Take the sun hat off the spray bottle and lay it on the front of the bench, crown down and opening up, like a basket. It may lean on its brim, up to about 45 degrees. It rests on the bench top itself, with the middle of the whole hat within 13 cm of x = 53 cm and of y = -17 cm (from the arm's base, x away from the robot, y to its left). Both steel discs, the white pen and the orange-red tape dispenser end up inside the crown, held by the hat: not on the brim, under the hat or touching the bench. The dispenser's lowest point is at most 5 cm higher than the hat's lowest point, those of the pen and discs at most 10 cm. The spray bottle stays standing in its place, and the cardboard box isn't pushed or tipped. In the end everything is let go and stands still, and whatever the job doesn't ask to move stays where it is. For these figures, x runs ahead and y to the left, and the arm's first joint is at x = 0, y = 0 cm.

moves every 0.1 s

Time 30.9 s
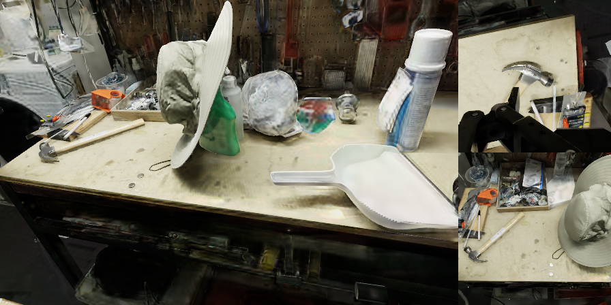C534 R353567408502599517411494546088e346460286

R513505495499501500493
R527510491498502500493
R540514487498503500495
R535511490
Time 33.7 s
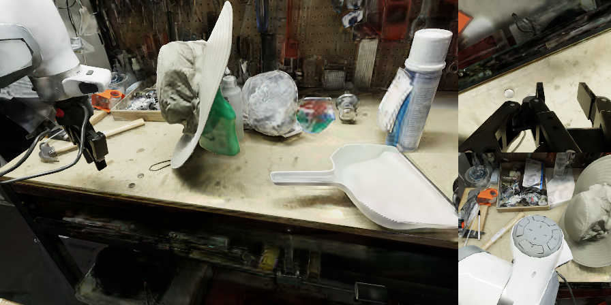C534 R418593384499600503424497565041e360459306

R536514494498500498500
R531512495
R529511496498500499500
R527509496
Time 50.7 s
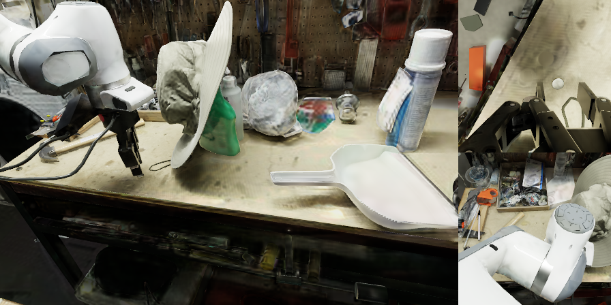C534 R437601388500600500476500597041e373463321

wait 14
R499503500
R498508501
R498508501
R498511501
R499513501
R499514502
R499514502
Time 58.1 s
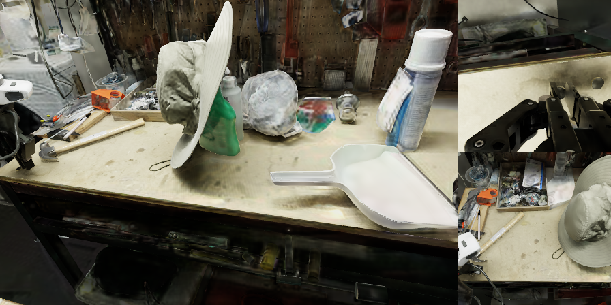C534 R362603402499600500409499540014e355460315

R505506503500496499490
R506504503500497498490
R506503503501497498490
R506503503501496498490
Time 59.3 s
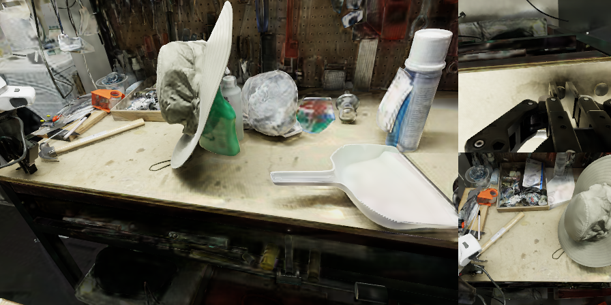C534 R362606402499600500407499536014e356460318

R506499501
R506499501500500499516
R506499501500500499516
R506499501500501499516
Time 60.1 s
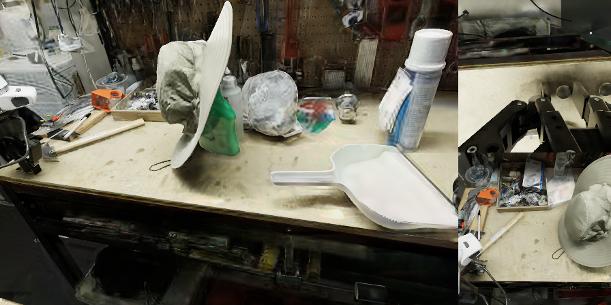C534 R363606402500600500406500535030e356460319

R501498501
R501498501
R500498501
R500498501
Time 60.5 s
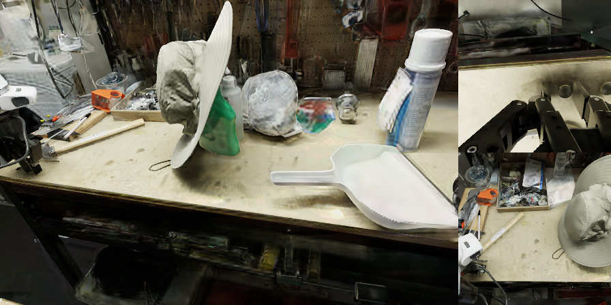C534 R363606402500600500407500536030e356460318

R504479499501500501500
R508460496502499501500
R519457488505498503500
R527460478507496505500
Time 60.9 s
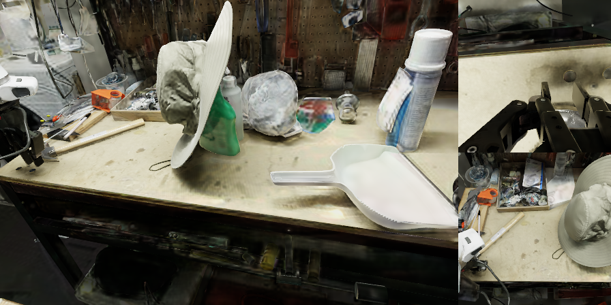C534 R368600403500600503407499536030e355459313

R531469470509495507500
R533478464509494507505
R532483463510494508505
R531485465512494508500
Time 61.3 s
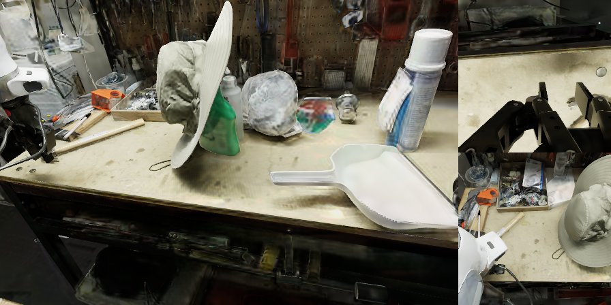C534 R380594396495599510406491533036e355458300

R520488474510495506500
R519488476511495506500
R520488477512494506500
R526487476513494507500
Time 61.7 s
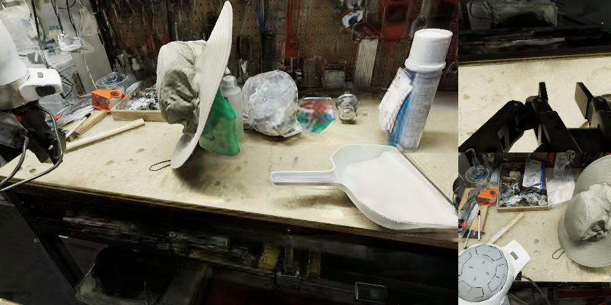C534 R390591389489598518406485529036e356459291

R519489481511495506500
R519488480511495506505
R519488479512494506505
R524487476513493508500
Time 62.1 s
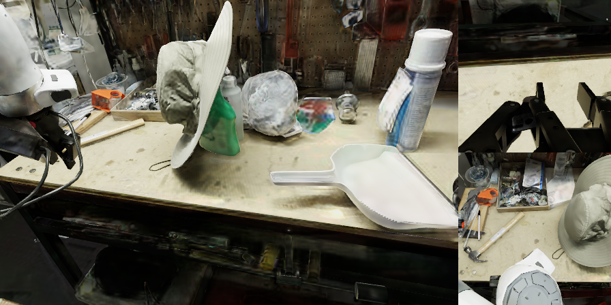C534 R400589383486596526405479524041e358460285

R516488481511494507500
R517486482511494508500
R518485483512494508500
R525483482513494508500
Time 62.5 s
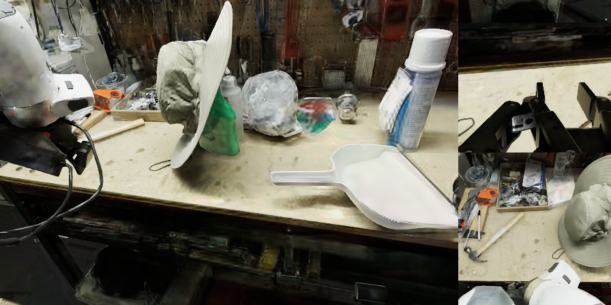C534 R409588375480592533406473519041e360462279

R518485487511495507500
R520484487512494507505
R521484488513493507505
R527483485514493508500
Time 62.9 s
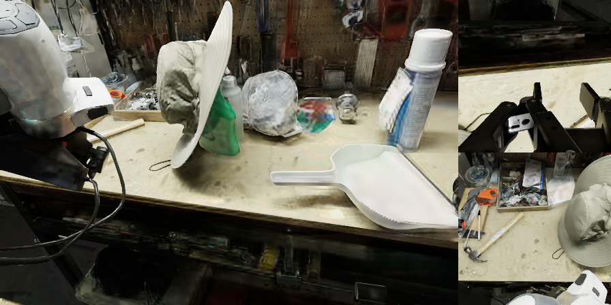C534 R418585369475589539407467514046e361463276

R520485491512494507500e508501499
R522486492512494507500e511500505
R524487492512493507500
R531487488513493507500
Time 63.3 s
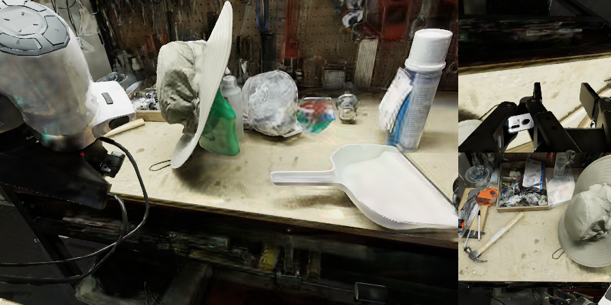C534 R427582362469583547408461508046e364463275

R524490494511494505500
R527488495511494505500
R528486497511493505500
R533483496512493506500
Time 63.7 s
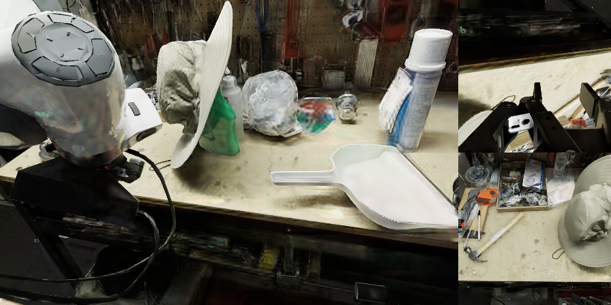C534 R435580357463577553410456501046e369463279

R540481496512494505506
R538482499511494504506
R532483503508494502500
R531482505507494501500
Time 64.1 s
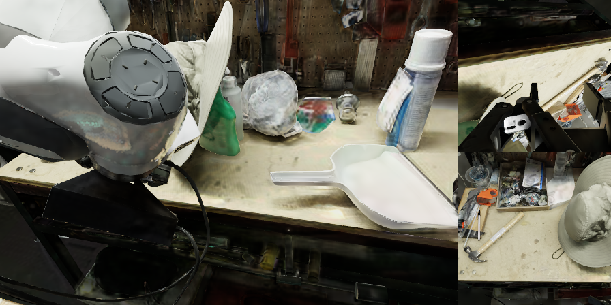C534 R446577352458570557413451496052e378463288

R533476508508494500500
R536471509511495502500
R534471508512495504500
R539466512513496506500
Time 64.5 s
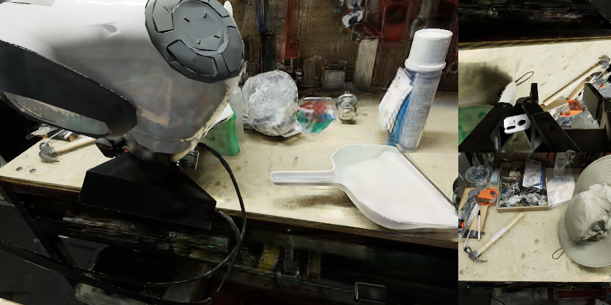C534 R457570351457570557412453492052e384466286

R545461518513496507500
R550454527512497507500
R553450533511497507500
R554449536510497507500e559548479
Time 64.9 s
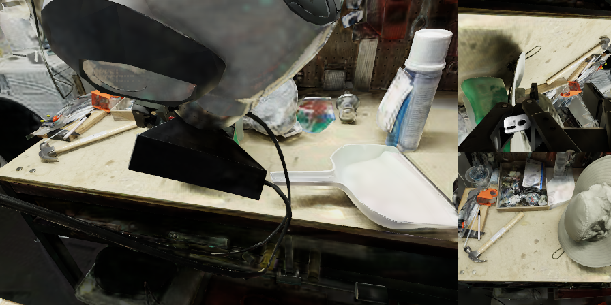C534 R472558354456566560413452489052e395473278

R554449537509496506500
R549460539510496506500
R544471540510495507500
R538481540511495508500
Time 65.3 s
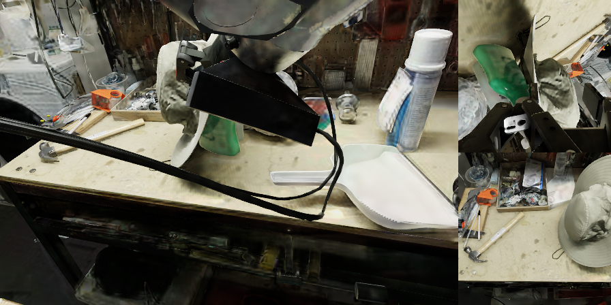C534 R487547362454563562414451486052e407483278

R524495543510495507500
R512504543509495507500
R503508539508495506500e529534508
R496508533507496504500e519524504
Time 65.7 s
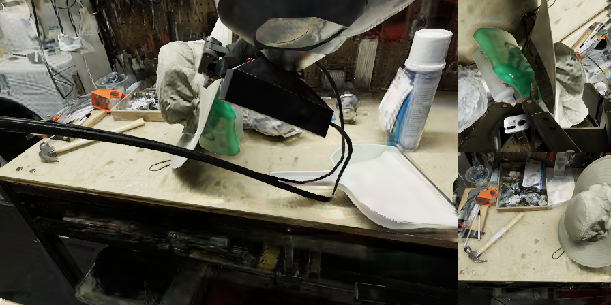C534 R491549371450559564416448482052e416492280

R493506528506497503500
R492503525506498502500
R491502523505498501500
R490502523504498501500
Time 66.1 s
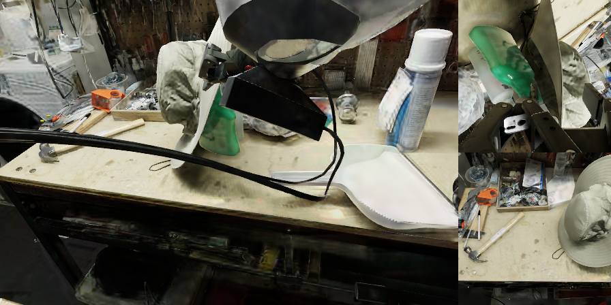C534 R490551374449557564417447481052e418494280

R490503522504499501500
R490503522504499501500
R489503522504499501500
R489502521504498501500
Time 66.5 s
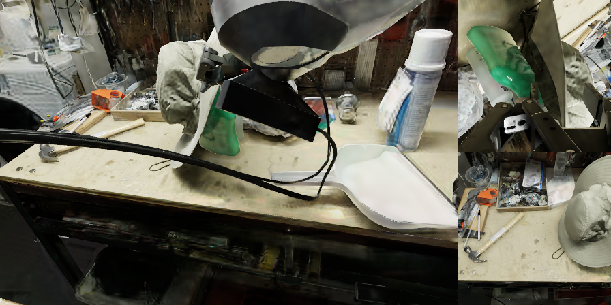C534 R489553377448557564417447481052e418494281

R491500518504498501500
R493499516504499501500
R494498515504499500500
R494497515504499500500
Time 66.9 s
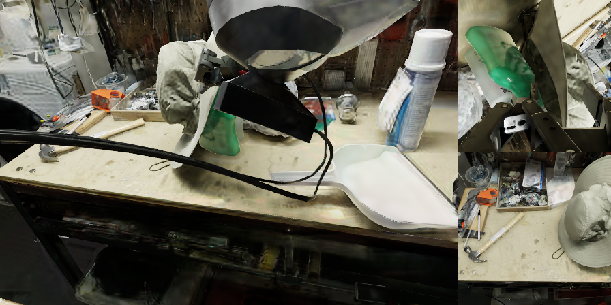C534 R488553378448557564418447481052e418494281

R494497514504499500500
R494496514504499501500
R495497512504499501500
R497497509504499501500
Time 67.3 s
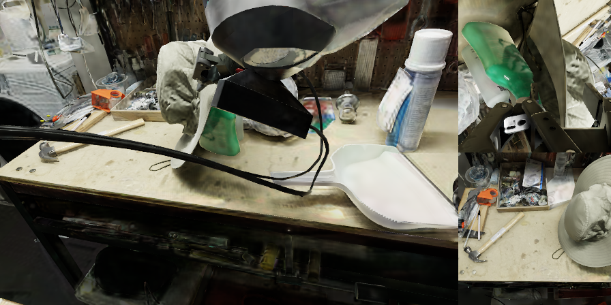C534 R487553380448556564418447480052e418494281

R499498506503500501500
R500498504503500501500
R501499502
hold
